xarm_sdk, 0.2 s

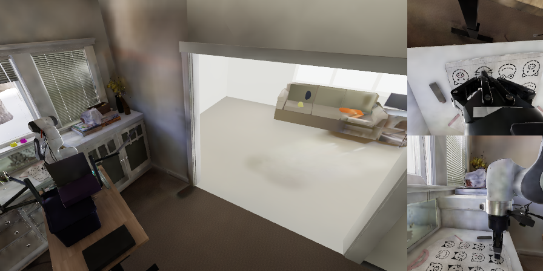R 339 112 22, -2 -1 -100, -22 98 -1, 2. Camera -2008 -5 1477, 63 -58 -52, -68 -73 0
arm.set_servo_cartesian([339.2, 111.6, 21.9, -179.6, -1.5, -167.5])
arm.set_gripper_position(20)

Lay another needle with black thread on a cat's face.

arm.set_servo_cartesian([346.0, 113.1, 19.9, -179.8, -0.4, -168.5])
arm.set_gripper_position(0)
